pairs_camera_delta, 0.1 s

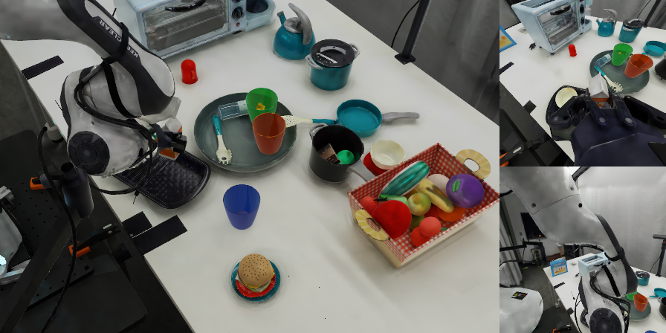R -173 -70 1147, 22 -15 97, 94 31 -16, 38. Camera 982, 0 -63 -78

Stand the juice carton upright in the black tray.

position x=+18 y=+8 z=-4 rotation rx=+3.1 ry=+4.1 rz=-2.0 grip=-1
